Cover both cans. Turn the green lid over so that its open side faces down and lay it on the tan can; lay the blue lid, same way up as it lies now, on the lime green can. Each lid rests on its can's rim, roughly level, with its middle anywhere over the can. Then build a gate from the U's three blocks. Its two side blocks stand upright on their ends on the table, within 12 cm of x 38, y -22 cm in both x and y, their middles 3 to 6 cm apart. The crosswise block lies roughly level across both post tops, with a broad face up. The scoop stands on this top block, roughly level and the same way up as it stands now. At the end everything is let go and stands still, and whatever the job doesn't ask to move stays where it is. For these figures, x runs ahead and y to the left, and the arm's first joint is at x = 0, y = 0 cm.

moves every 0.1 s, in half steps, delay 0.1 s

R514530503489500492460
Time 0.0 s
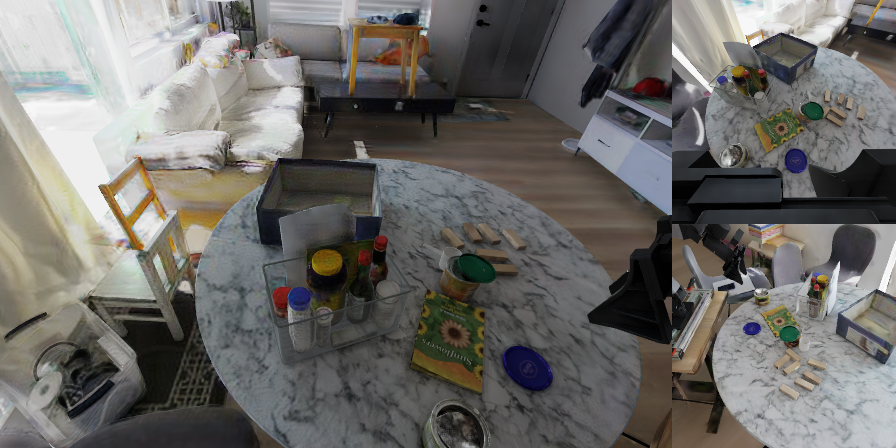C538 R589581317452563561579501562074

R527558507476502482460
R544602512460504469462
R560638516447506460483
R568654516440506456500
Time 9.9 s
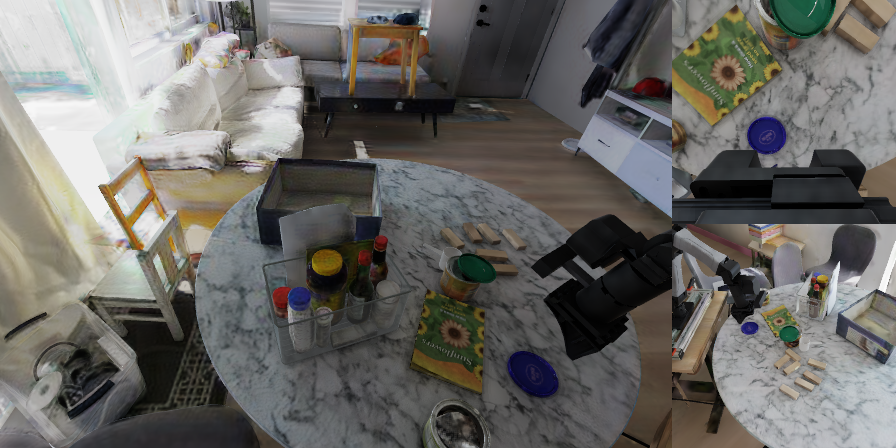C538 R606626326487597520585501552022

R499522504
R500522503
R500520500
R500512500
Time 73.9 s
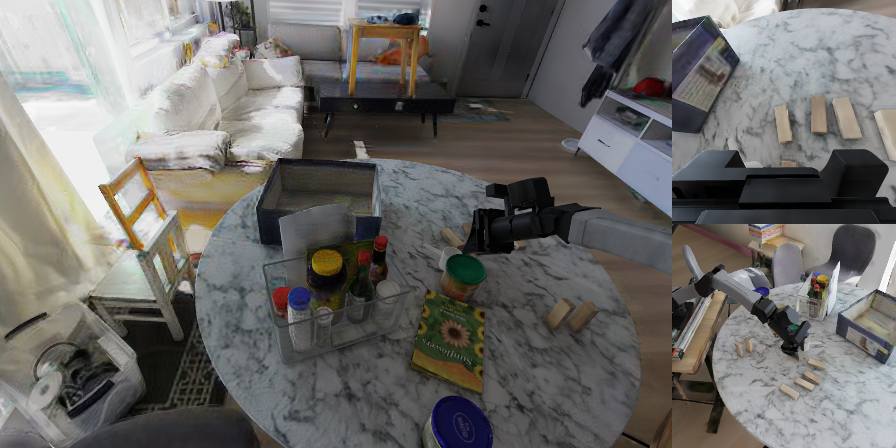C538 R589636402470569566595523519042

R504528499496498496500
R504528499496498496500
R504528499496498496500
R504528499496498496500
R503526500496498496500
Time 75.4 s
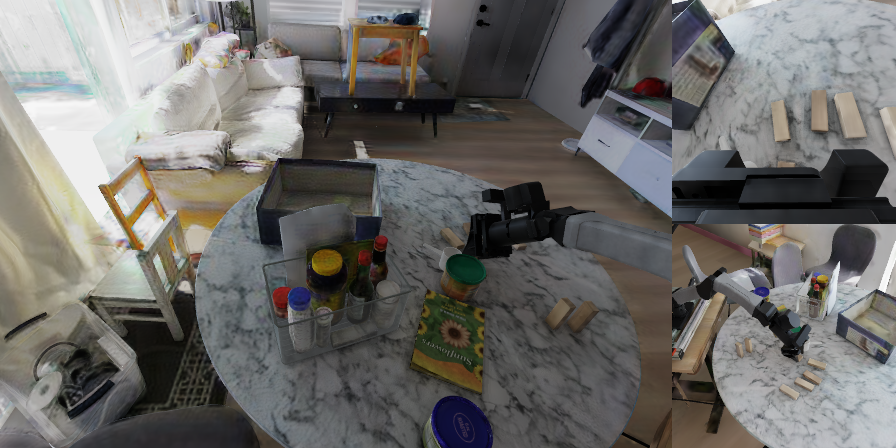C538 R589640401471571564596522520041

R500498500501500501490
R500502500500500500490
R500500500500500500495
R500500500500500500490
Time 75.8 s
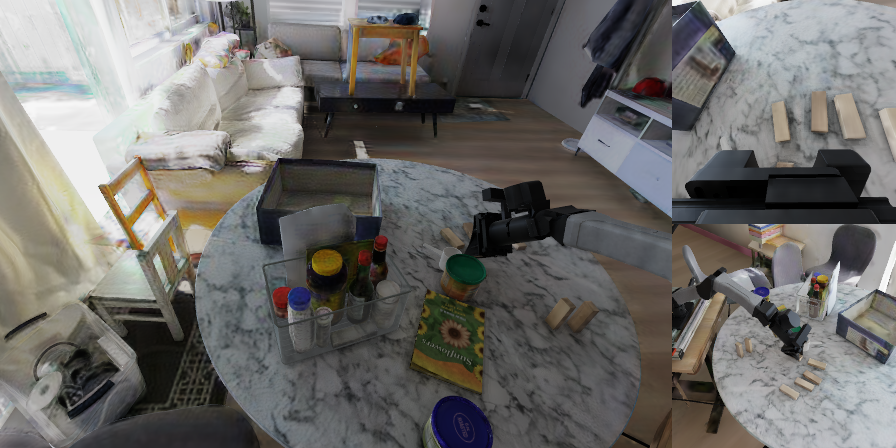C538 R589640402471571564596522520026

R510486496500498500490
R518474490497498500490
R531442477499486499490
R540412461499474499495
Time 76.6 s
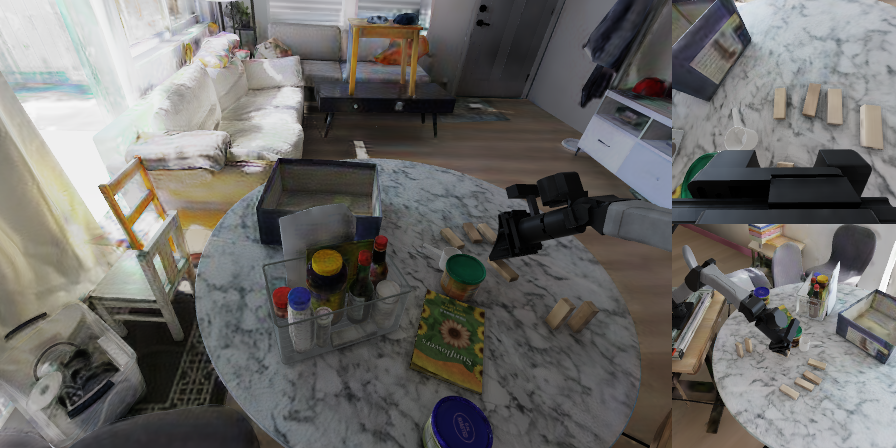C538 R601630390458574553589522541024

R552432358504400504500
R552450347499400504500
R548456354497408503500
R543454364499416504500
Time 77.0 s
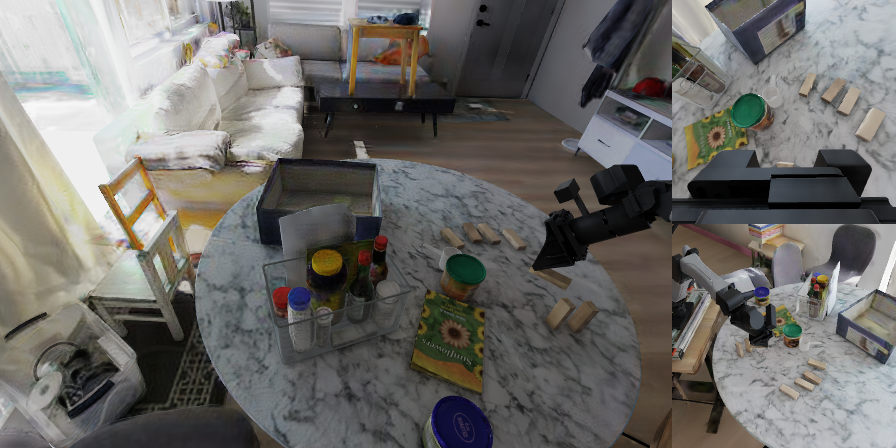C538 R613621371438573530562522575024

R535450386501428504500
R531444408506438506500
R522446435511448506500
R518454450511456506500
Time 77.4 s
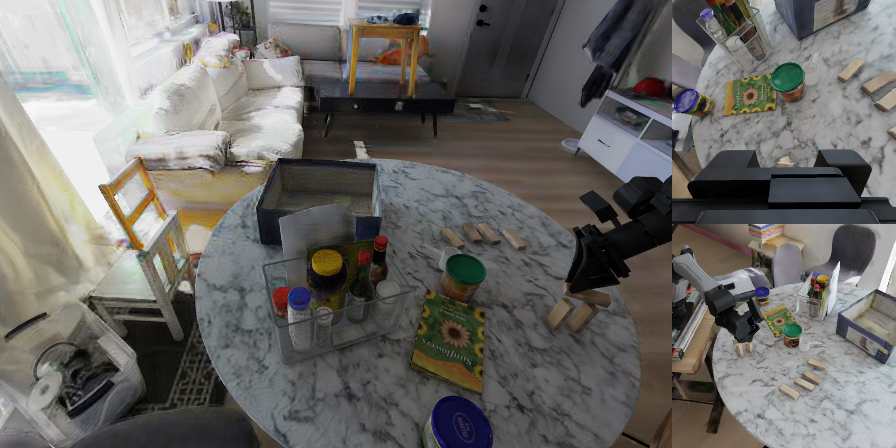C538 R622618356432573506535525590024

R511472469509468503500
R505484483509478503500
R500492492506486503500
R499494496503492503500
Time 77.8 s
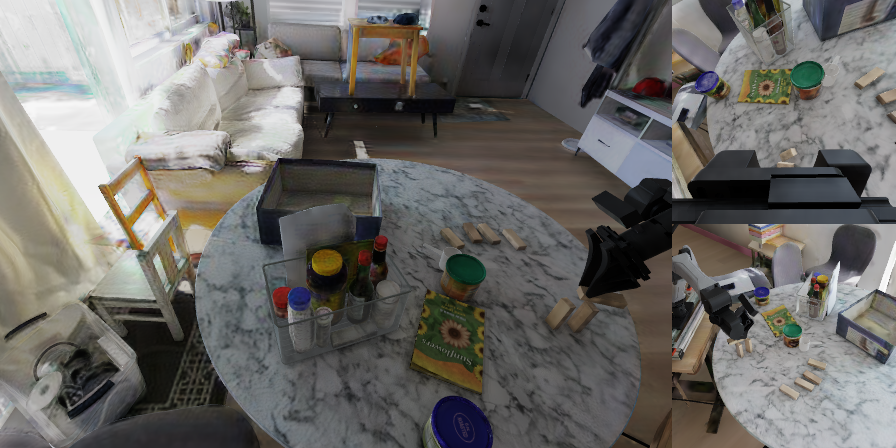C538 R624616351431572499521522595024

R497494497
R497494500
R497494500
R496494501
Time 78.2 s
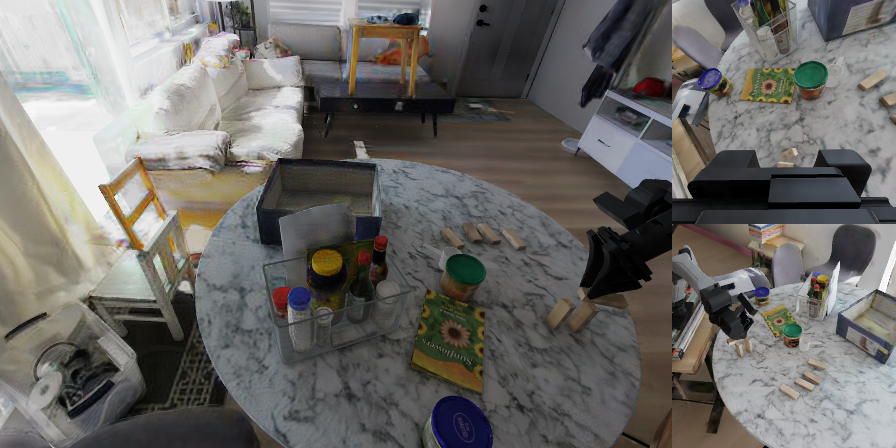C538 R624616351431572497518521596024

R497496500
R499496501
hold
hold
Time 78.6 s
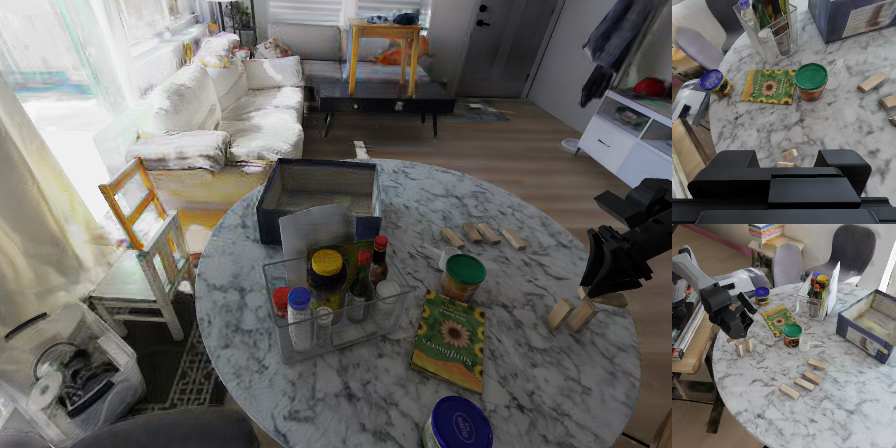C538 R624615351430571497517521596024

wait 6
R483508506500502500500
R469516512500504500500
R463524512
R462530508
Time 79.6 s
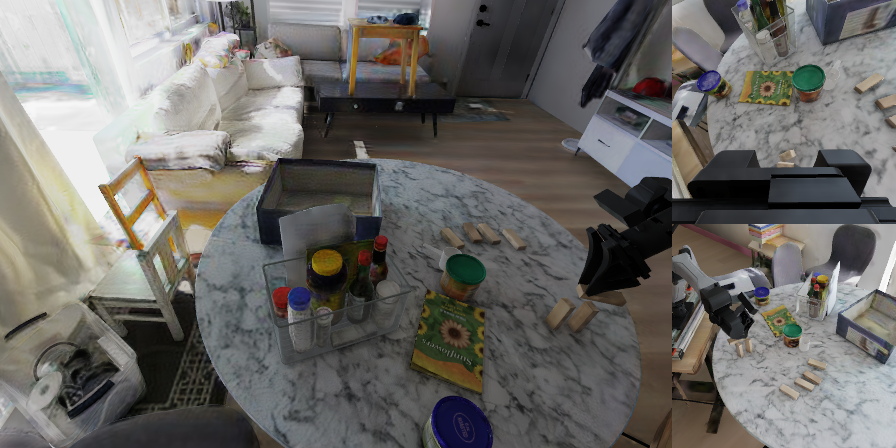C538 R623615352430571499518520596024

R469530500
R479528499
R487524499
R490520496
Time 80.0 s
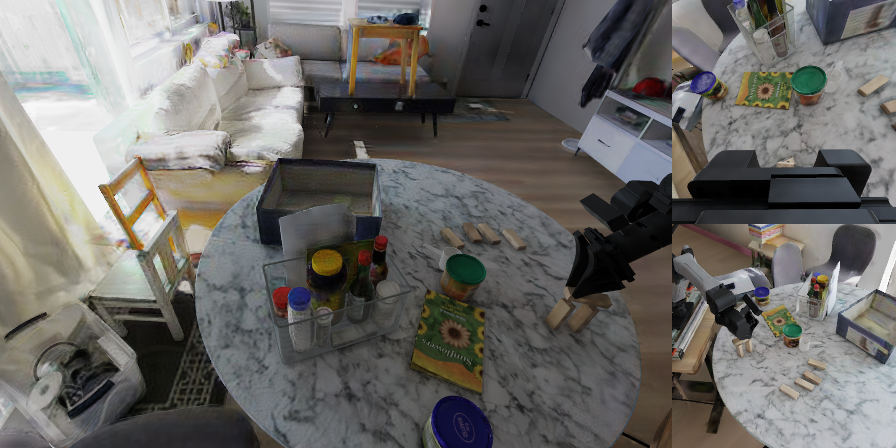C538 R620619353430571499519520596024

R490516496
R491512494
R491508494
R490508493
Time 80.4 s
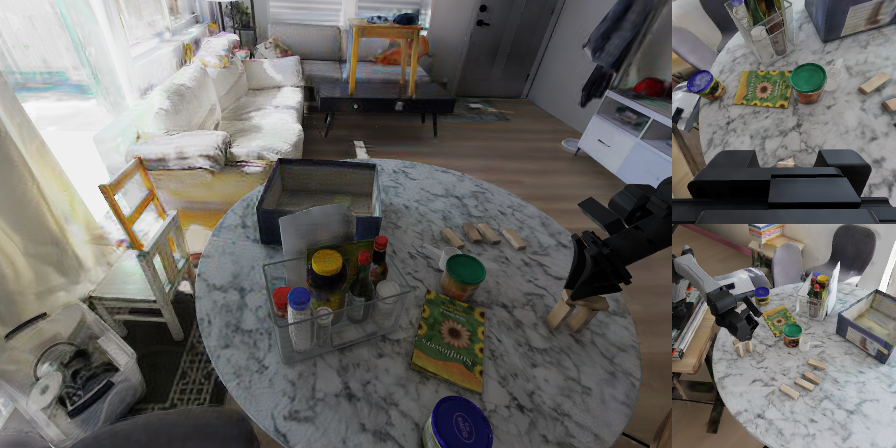C538 R620620353430571499519520596024

R490506493
R490506493
R491502494
R496502496
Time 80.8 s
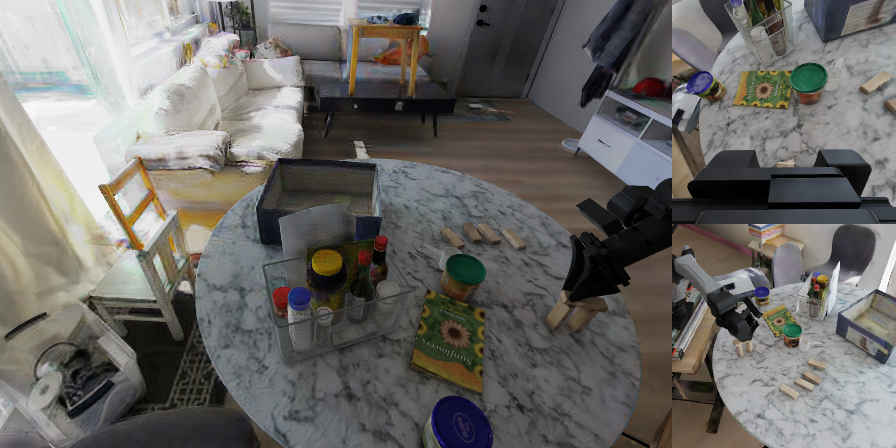C538 R619621353429571499520521596024

R500504497
R503504497
R504504499
R506504497
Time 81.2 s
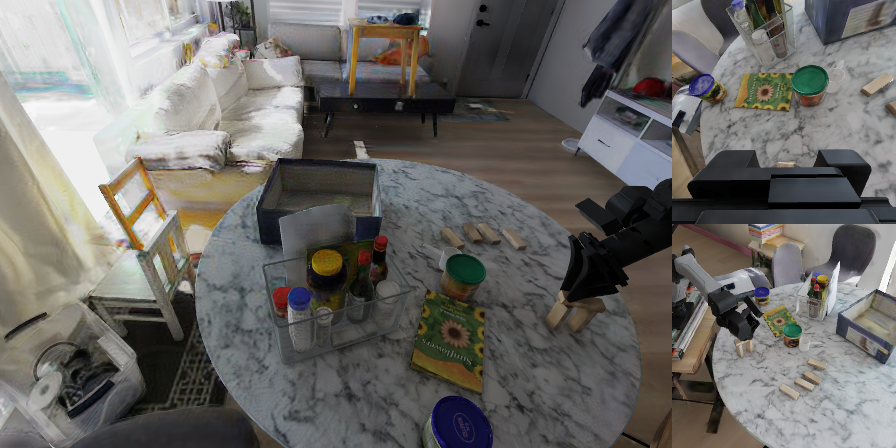C538 R618621352428570499519521596024

R507504498
R507504498
R507504498
R504502499
R504502499
R504502499
hold
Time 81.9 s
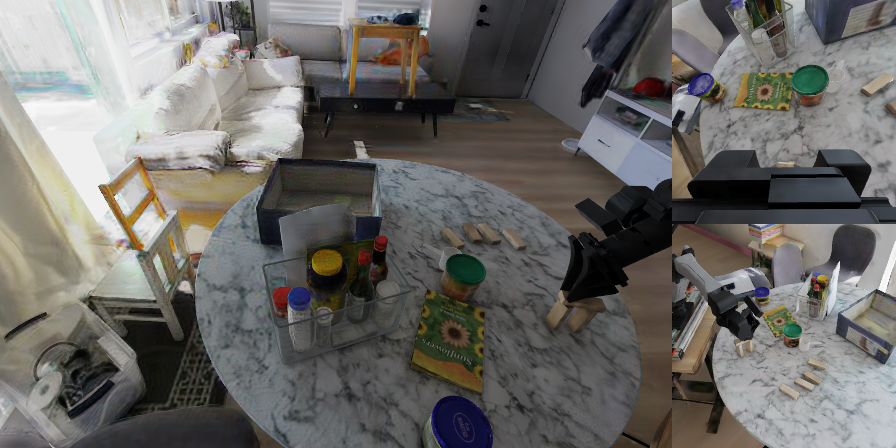C538 R618621352429570499519521596024

hold
hold
R501500499497500500532
R500500497497500500532
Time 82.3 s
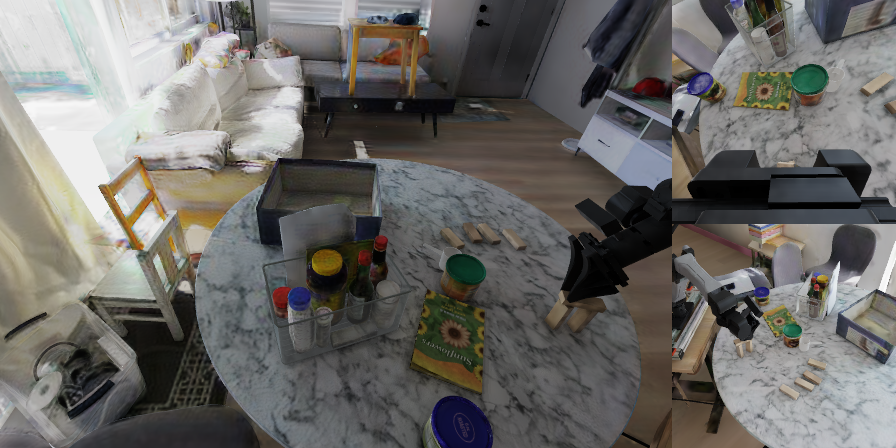C538 R618621352430571499520521596029

R497496497497500503522
R494494500
R497478503
R503460506500504506500
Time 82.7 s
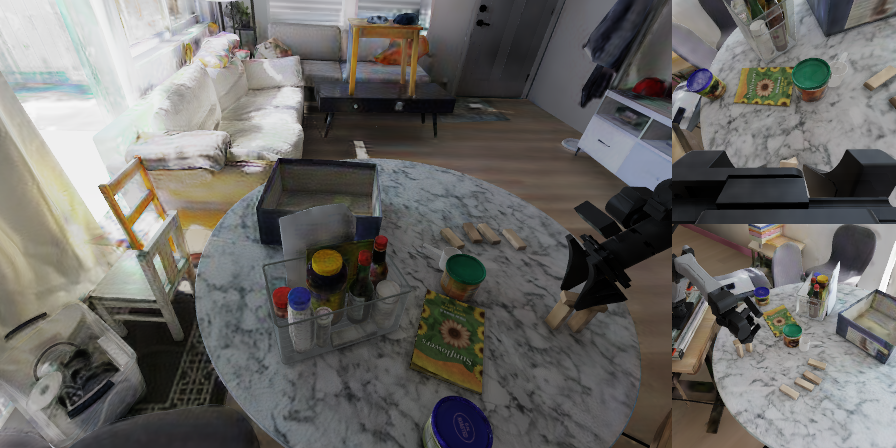C538 R619621351432573498520522595056

R496440533507524504500
R487426560517544503500
R459432588525570502500
R434432611534588505500
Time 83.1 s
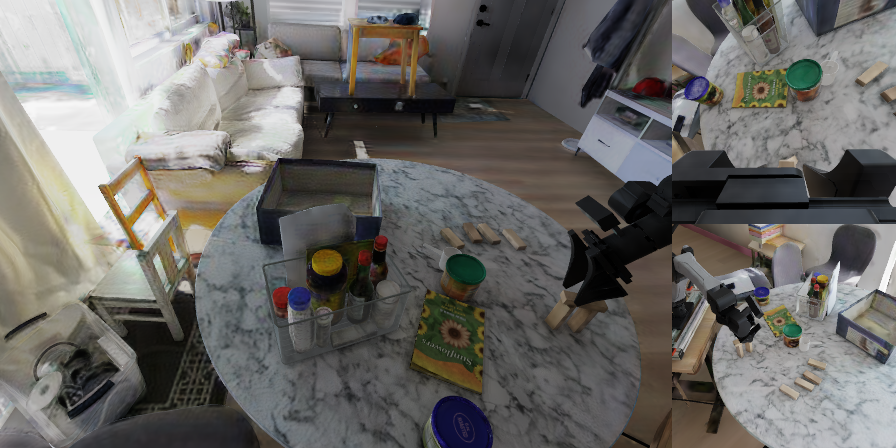C538 R619619353433574504531523592056

R405442617535596507500
R391454623537602508500
R394468617534604508500
R401472607531604508500
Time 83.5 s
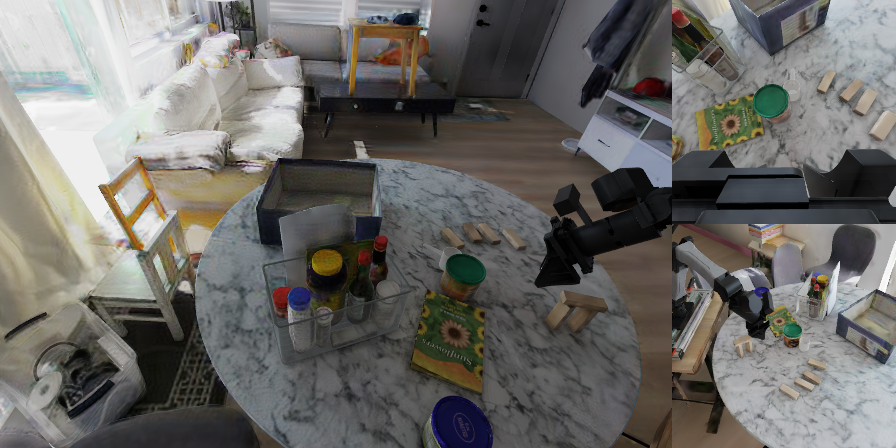C538 R604619364446576536566511574056

R409472599528598508500
R416484592524592507500
R426500584520580505500
R433504577518570504500
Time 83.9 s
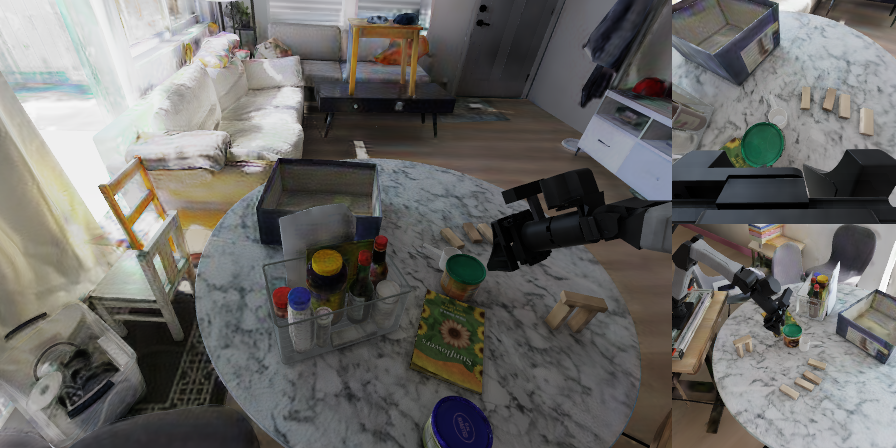C538 R587620374470572562591502542056

R443500570517558505500
R449496567516548507500
R463498556511532508500
R474504544509518508500
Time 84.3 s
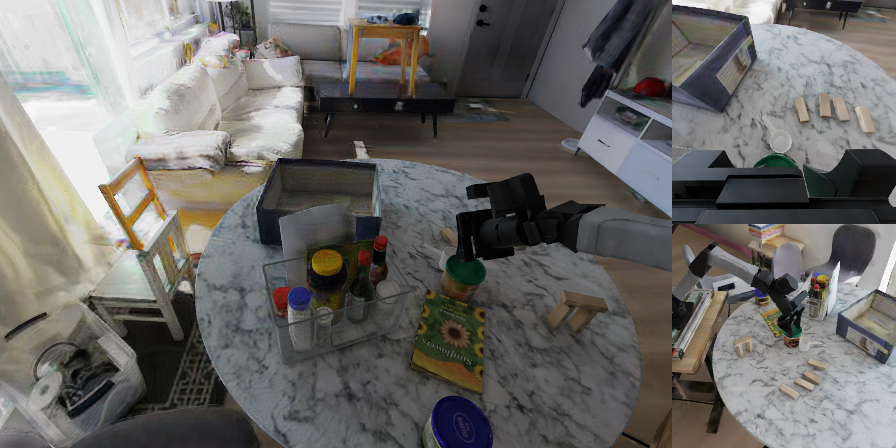C538 R577623383487568572598498519056

R486504526504510507500
R490498516502504507500
R493492513502502507500
R492492511502500507500
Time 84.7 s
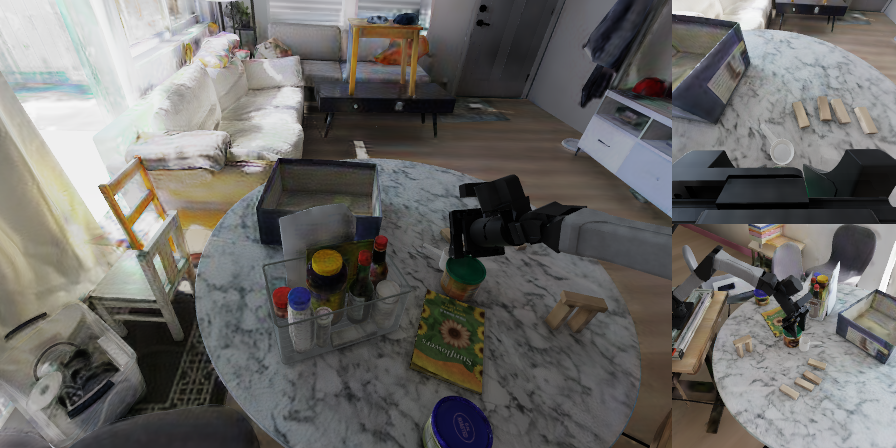C538 R575625388493566575599498512056

R490492510502500507500
R490492510502500507500
R490492507502500507500
R492494503500498506500
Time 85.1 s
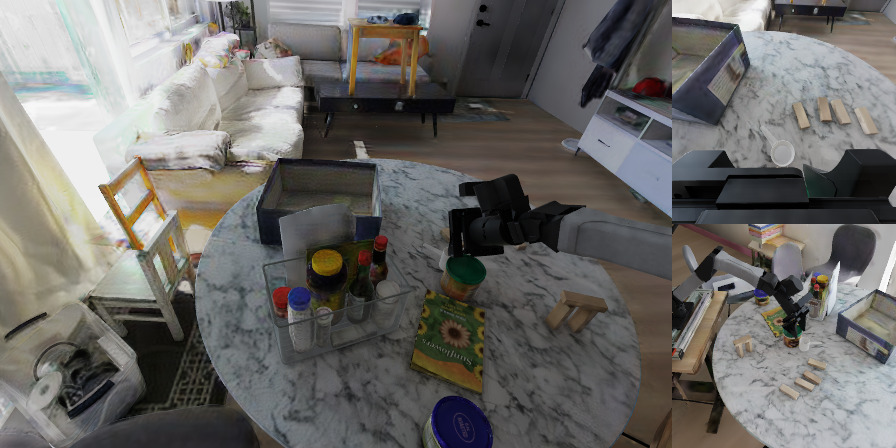C538 R575625389493565575599499511056

R493496502
R494498500
R494500500
hold
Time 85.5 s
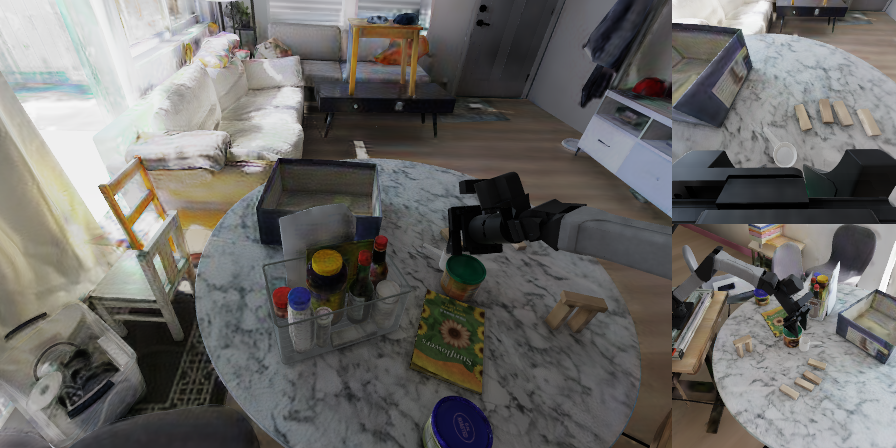C538 R574624389491565576599500511056

hold
hold
hold
hold
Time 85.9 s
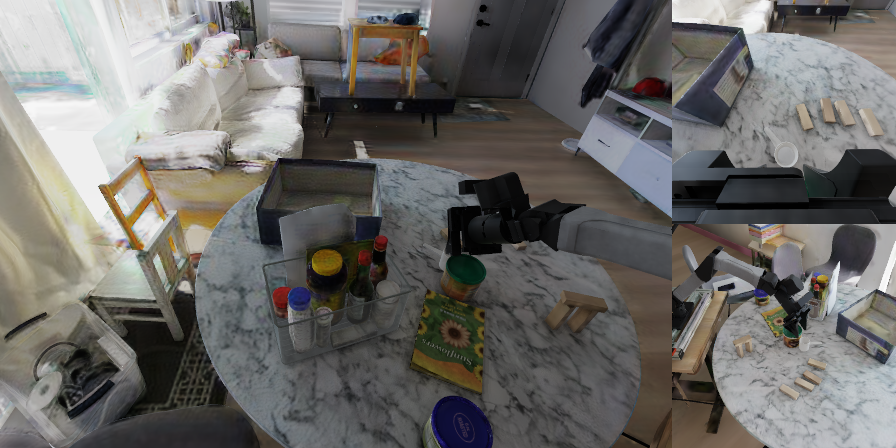C538 R573624389490565575599501512056

hold
R502510513
R500520525
R502528530
R507532527
R512530520
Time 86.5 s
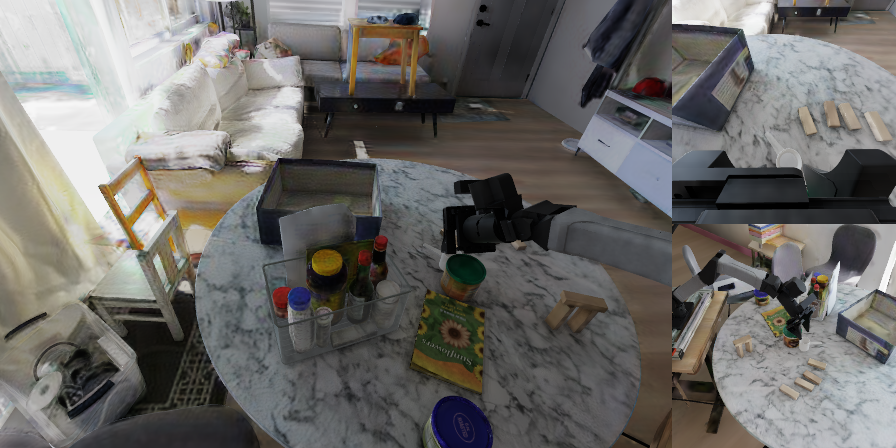C538 R572627392490565576599502512056

R509522517
R506514511
R504508510
R503506508
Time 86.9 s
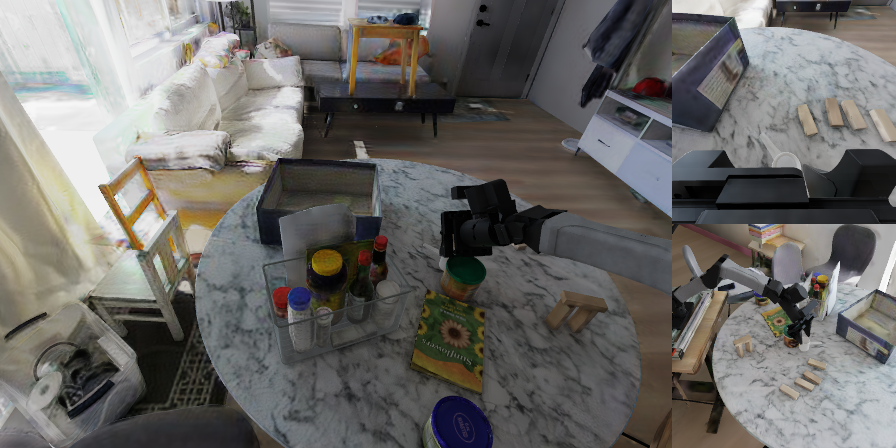C538 R573631394491566575599502511056

R503504508
R504504507
R504502507
R504502507
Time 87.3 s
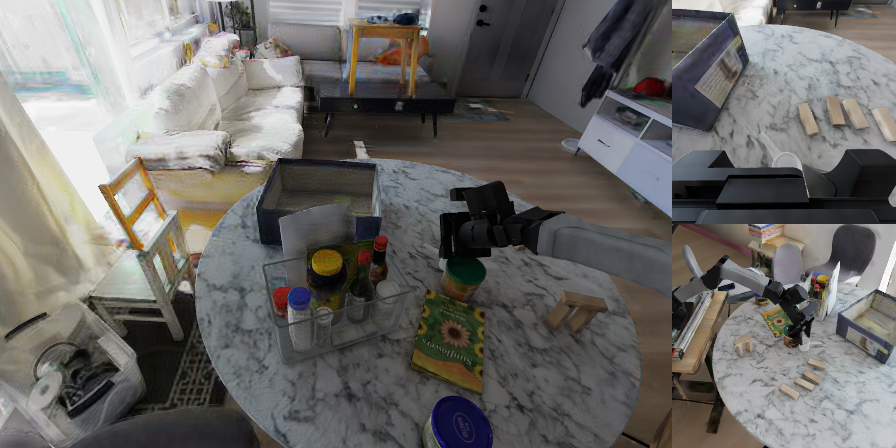C538 R573632394491566574599501511056

R504500507
R504500507
R504500507
R504500507
R504502507
R504502504
R504504501
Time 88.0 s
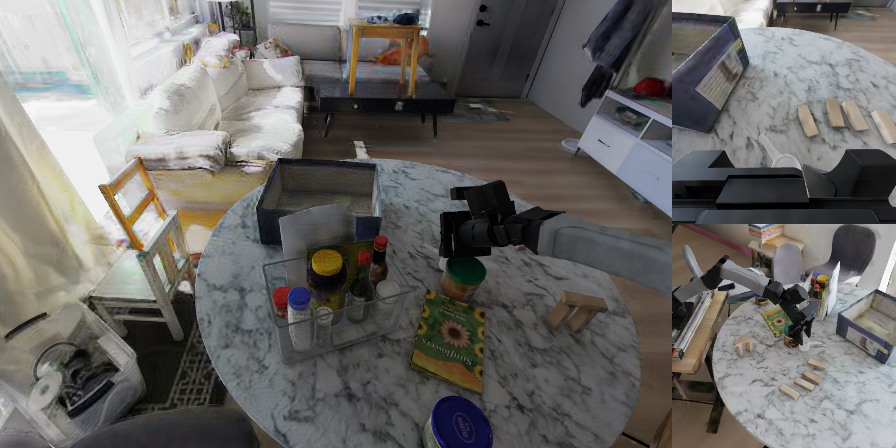C538 R573632395490565575599501512056

R501506499
R501508496
R500508494
R500506494
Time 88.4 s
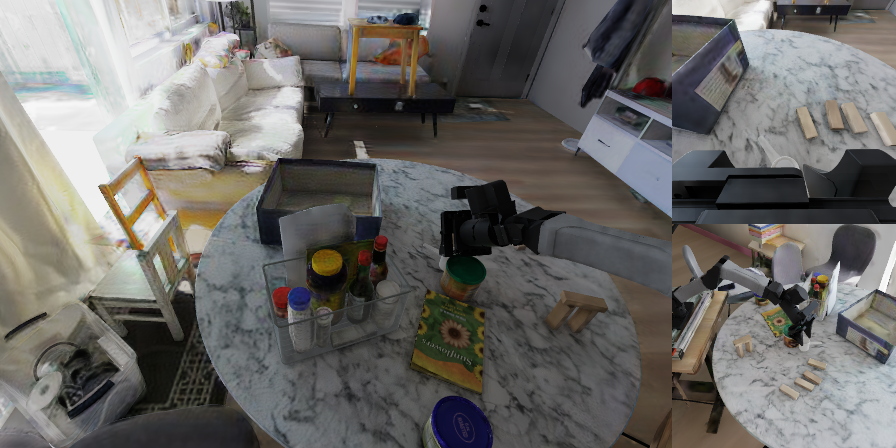C538 R573632396490565576599501512056

hold
hold
hold
R499498499500500500495
R499498499500500500495
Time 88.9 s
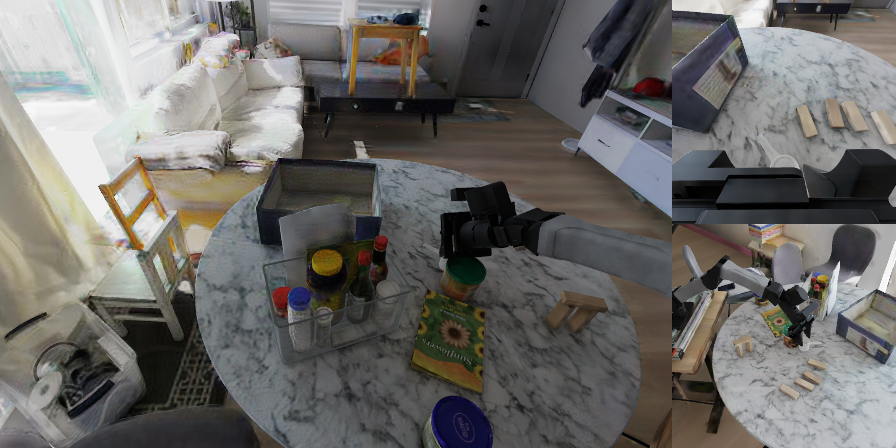C538 R573633395490565575599501512054

R499498499500502500490
R501500499500502500490
R501498499500502500490
R503500500500502500490
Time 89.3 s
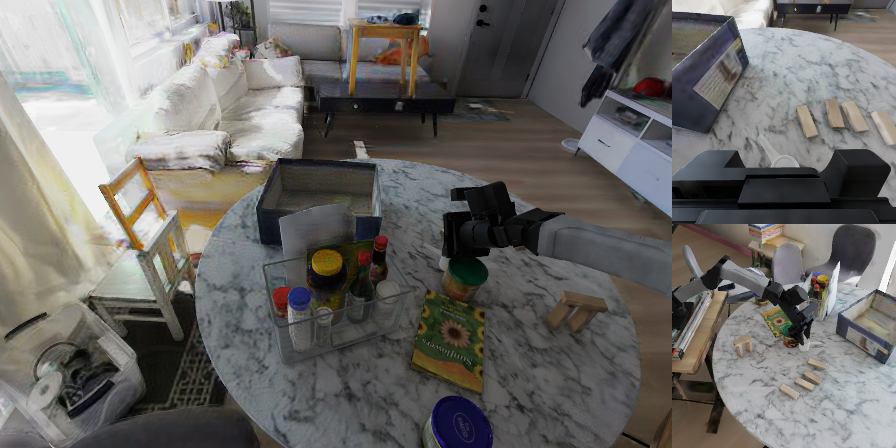C538 R573633396490565575599501512043

R514488500497504500495
R530476501494506497490
R554448508494508497495
R578422517494512497495
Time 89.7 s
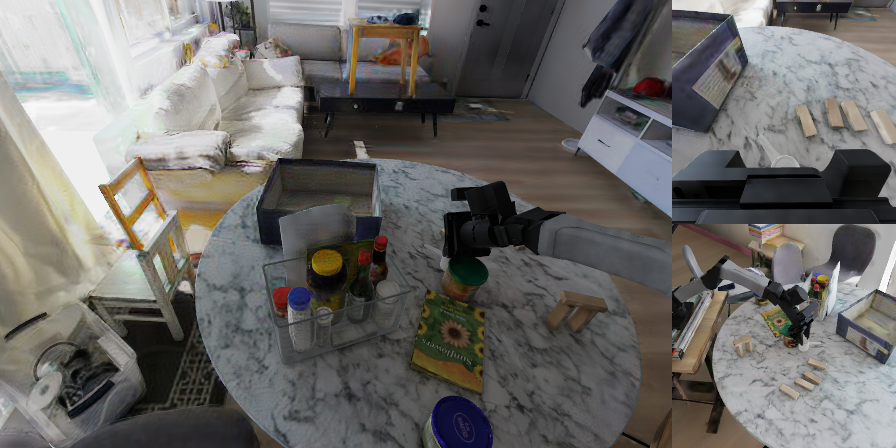C538 R574632395491566574599500512041

R588384519501508501495
R589354512509502506505
R576362474510486504500
R563368444511472506500
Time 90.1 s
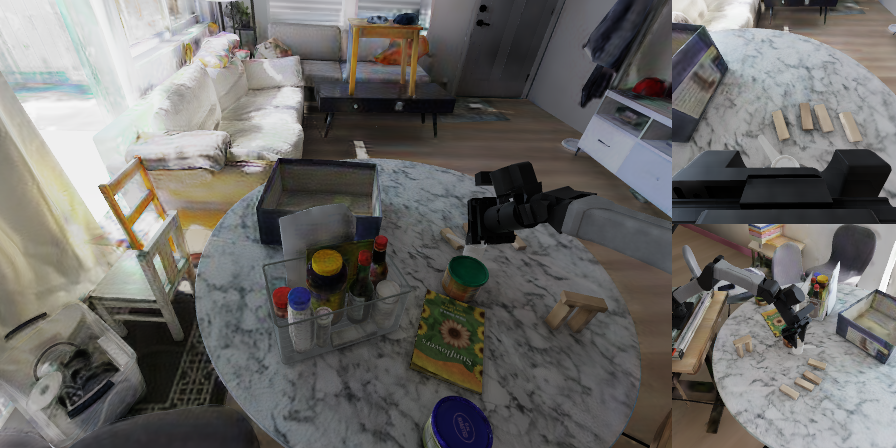C538 R589624398496569573600499506041

R558390414510460504500
R560406407510452504500
R568422399510450504500
R576430396513450504500
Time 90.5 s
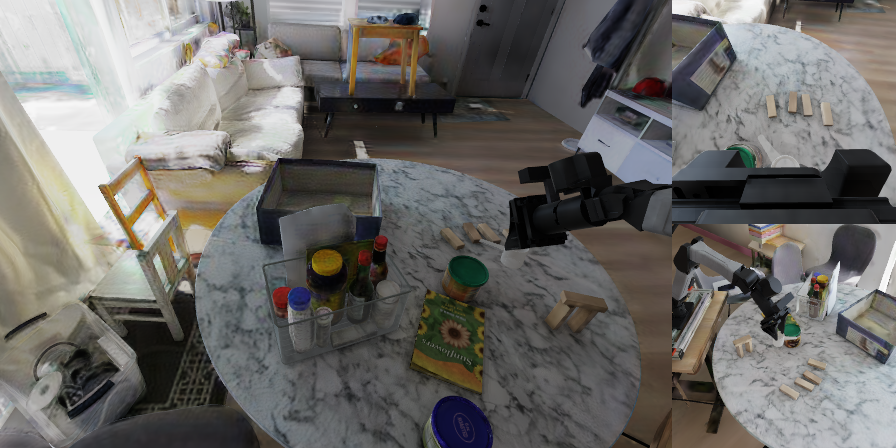C538 R602614380486572568598500521041

R575432400514452505500
R569432406517454505500
R557436419521456507500
R550444423521460507500
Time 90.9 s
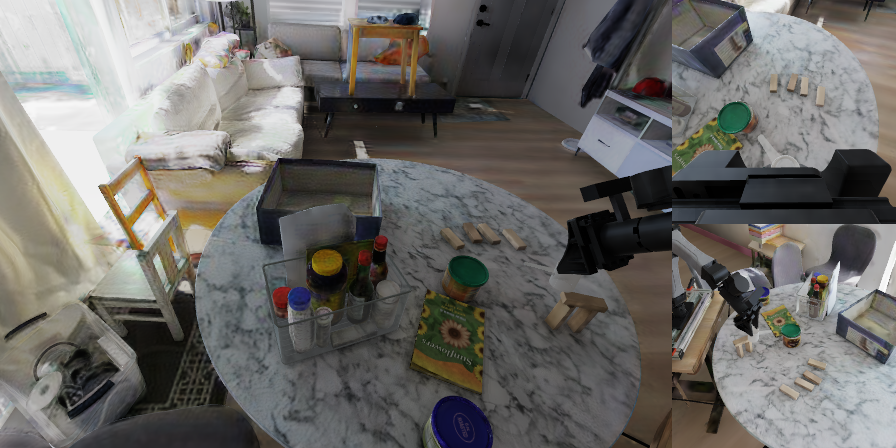C538 R618609361473573563592502538041

R542454437520464505500
R536460449518470504500
R526474464516476504500
R519490474511484503500
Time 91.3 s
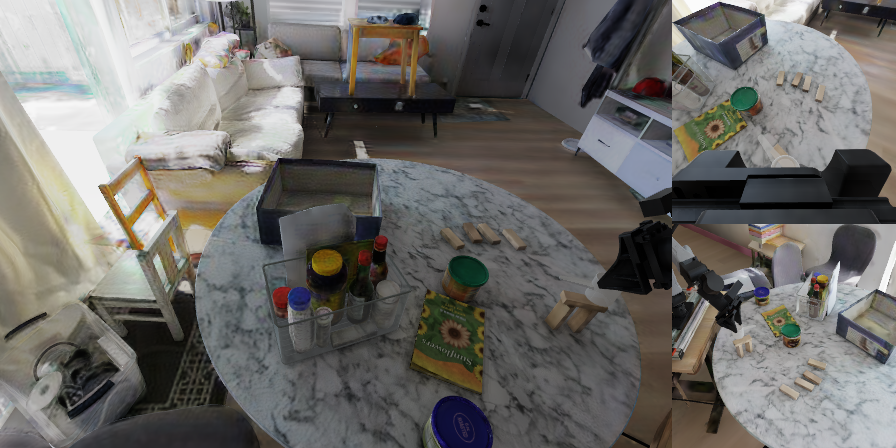C538 R627606350463568563587502550041

R508490486509488503500
R499484496510490501500
R496474504511492503500
R497472506511494503500
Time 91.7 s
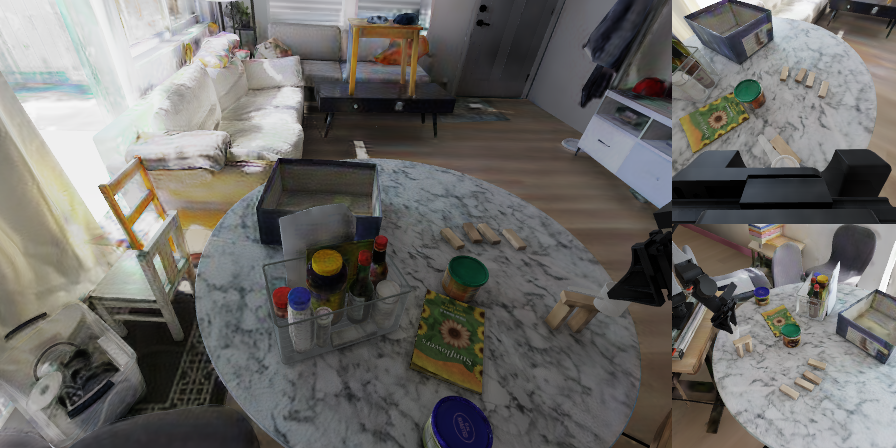C538 R629608346460568561585503553041

R499472504510496501500
R500474506511498500500
R500474506510498501500
R500480506508500500500
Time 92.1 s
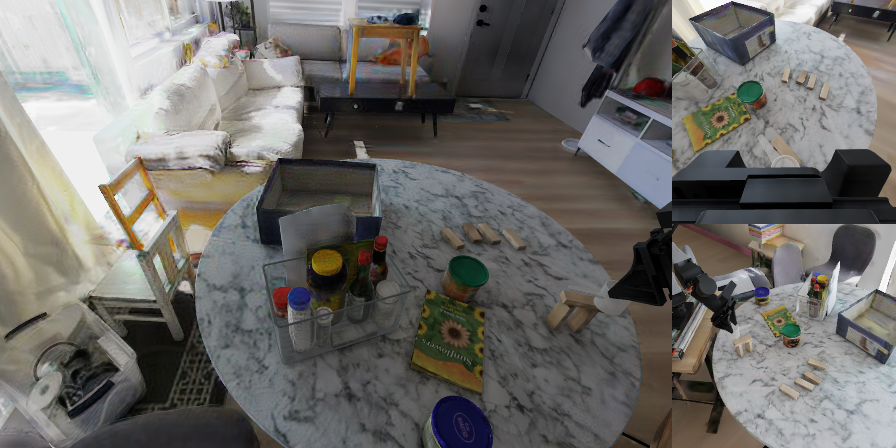C538 R629606346458567561584502555041

R501490504
R500498503
hold
hold
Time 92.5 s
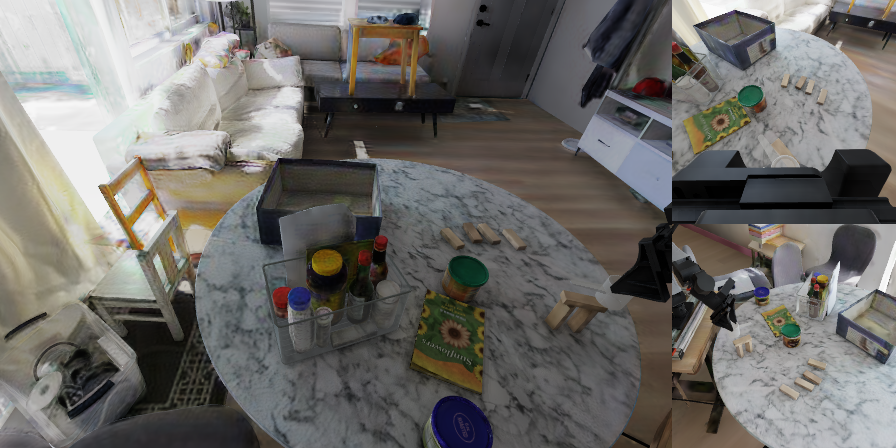C538 R629604347458565563583500555041

hold
R492506514
R483512531
R481518537500500500500
R481524540
R486520531
R492516526
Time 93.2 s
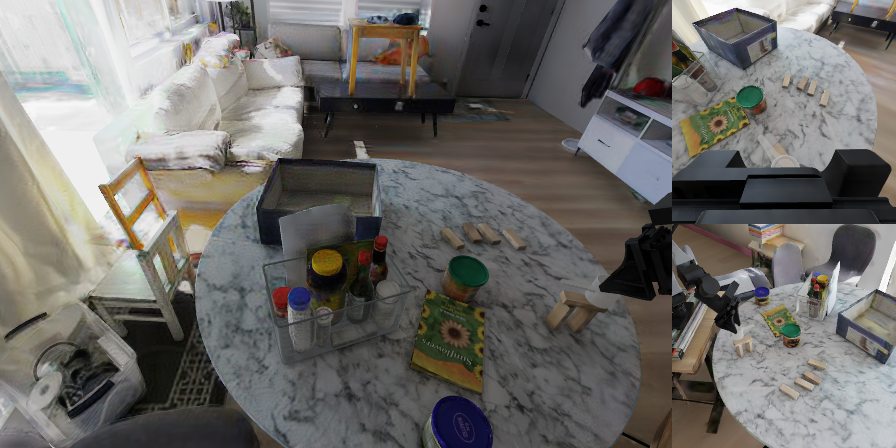C538 R627607350457565563583500556041

R495512520
R496514516
R497518509
R496522504494504500500
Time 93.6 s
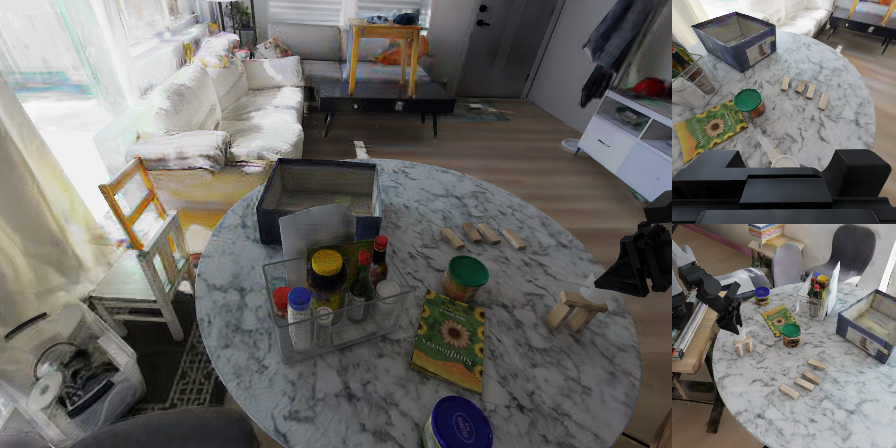C538 R626607352457563565583499556041

R496524501492504500500
R497526500492504500500
R497526500492502500500
R499524499492502500500
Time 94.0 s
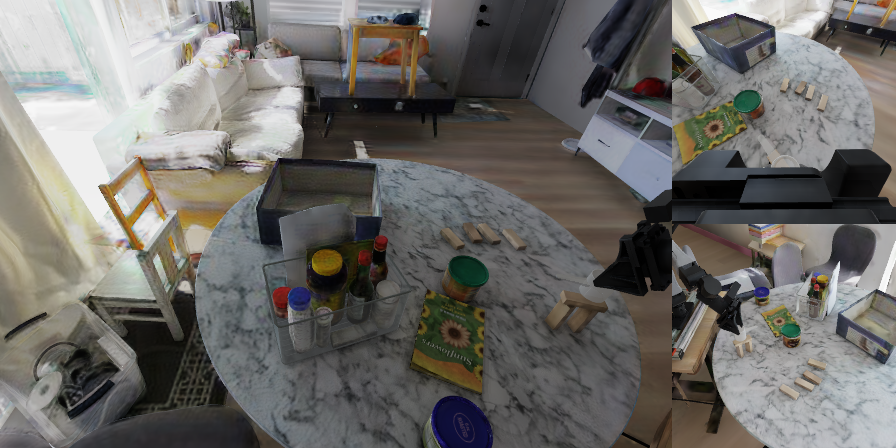C538 R626607353457563565583499556041

R497520497492502500500
R499512499
R499504499
hold
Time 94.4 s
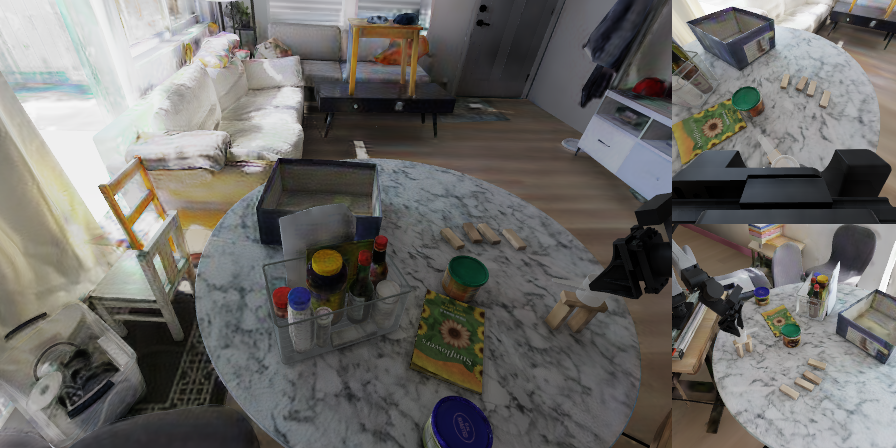C538 R626610353458565563583501555041

hold
hold
R500498497500500500519
R501498499500500500519
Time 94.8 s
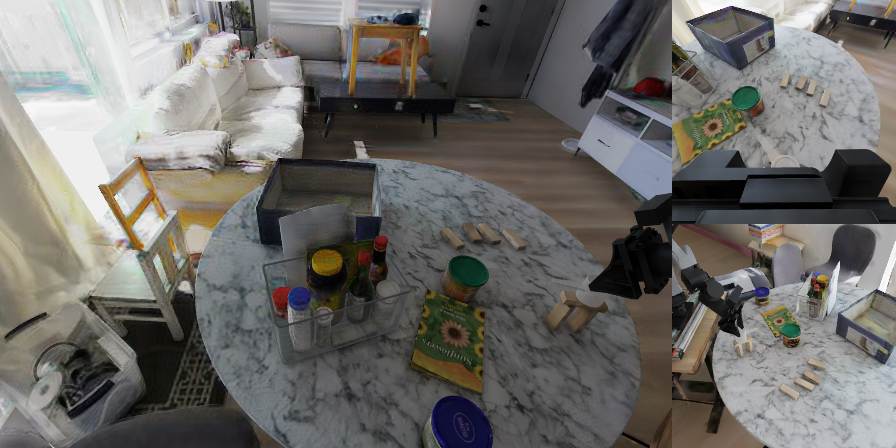C538 R626610353458565563583501555044

R501496499500500500512
R500498497
R501482493497500500500
R503468489
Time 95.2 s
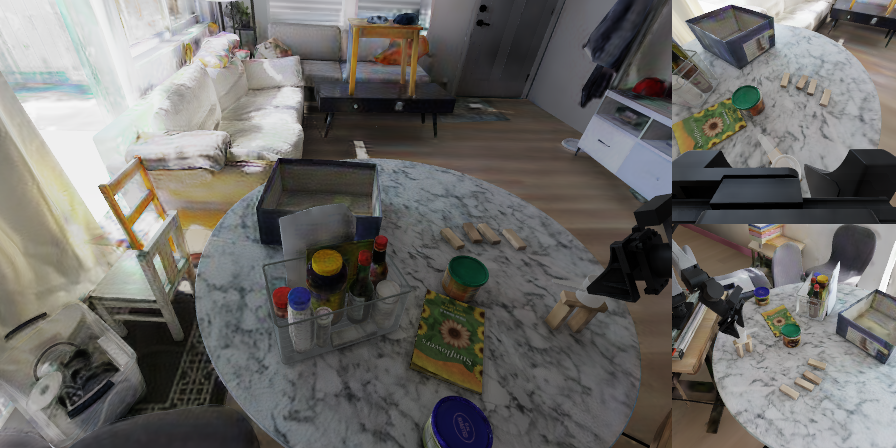C538 R626610352458566562584501555060

R512450473497498500500
R522434457
R526428450
R530426451507496501500
